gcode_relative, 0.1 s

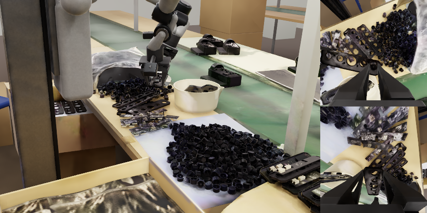R 273 3 120, 9 12 -99, -82 57 -1, 48. L 349 131 147, -38 14 -91, 37 93 -1, 20. Camera -252 -1097 493, 42 84 -35, 90 -44 2

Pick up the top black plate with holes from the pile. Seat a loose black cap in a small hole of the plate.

T1 G91 G1 X0.0 Y0.0 Z0.0 A0.0 B0.0 C0.0 S30.0
T2 G91 G1 X2.0 Y-0.1 Z-1.7 A0.2 B-0.2 C-0.4 S6.5
